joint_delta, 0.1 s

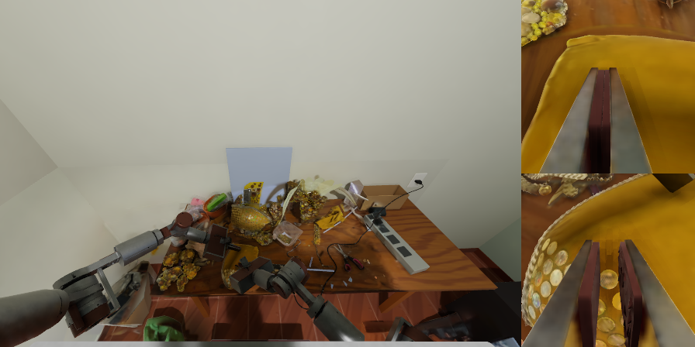R joints 116 -96 -135 -74 15 48 11, 427 96 78, 52 53 -67, 61 -78 -15, 9. L joints -118 -78 141 -59 -91 50 86, 526 113 53, 2 -83 -56, -100 -2 0, 0. Torso joints 217. Base. Camera 58 1 876, 80 0 -61, 0 -100 0

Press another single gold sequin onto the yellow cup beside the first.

R500499499504500496500496 B500500500
